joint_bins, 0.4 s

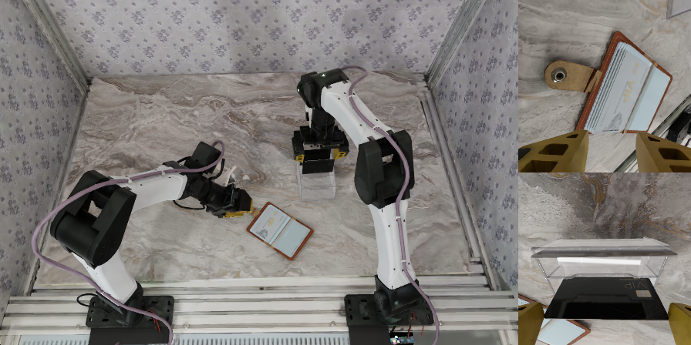R joints 20 129 118 -87 -2 17, 378 -162 100, -15 -3 -99, 6 -100 2, 84. L joints -32 99 51 -21 41 -33, 240 36 59, -9 -69 -71, -7 -71 70, 29. Camera -166 -7 970, 50 0 -87, 0 -100 -1

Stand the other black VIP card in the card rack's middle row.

128 126 115 139 128 129 223 128 128 128 128 128 128 77
